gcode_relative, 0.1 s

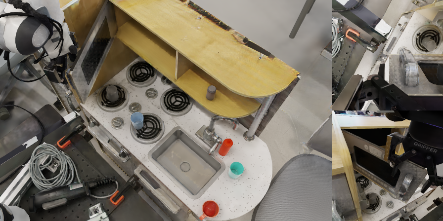R 411 205 368, -1 3 -100, 85 52 0, 77. Camera 236 -397 1149, 33 35 -88, 72 -69 0

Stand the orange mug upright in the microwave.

G91 G1 X-0.2 Y-0.2 Z21.0 A-0.1 B0.0 C0.1 S76.3
